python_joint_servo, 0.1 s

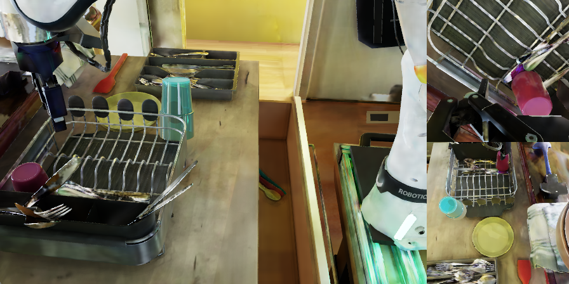R joints 6 28 -4 -83 3 114 -38, 707 44 207, 4 2 -100, -62 78 -1, 77. Camera 339 601 636, 9 -77 -63, -99 -11 0
arm.servo_j([0.103, 0.484, -0.062, -1.456, 0.061, 1.992, -0.656])
arm.gripper.move(0.077)

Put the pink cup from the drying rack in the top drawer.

arm.servo_j([0.171, 0.663, -0.020, -1.174, 0.021, 1.854, -0.654])
arm.gripper.move(0.076)
